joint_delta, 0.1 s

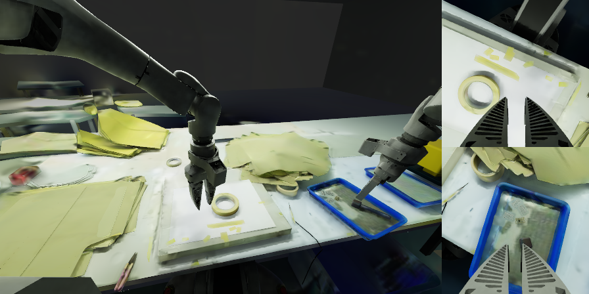R joints 47 -66 -155 -78 58 -39 50, 262 -504 94, 16 13 -98, 63 -78 0, 25. L joints -41 22 137 -106 -29 7 -56, 212 80 106, 4 4 -100, -57 82 1, 34. Base. Camera -243 23 553, 89 -1 -46, -1 -100 0

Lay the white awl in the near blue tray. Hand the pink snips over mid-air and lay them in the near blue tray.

R499495548443556400418502 L500561513493544417489502 B500500500
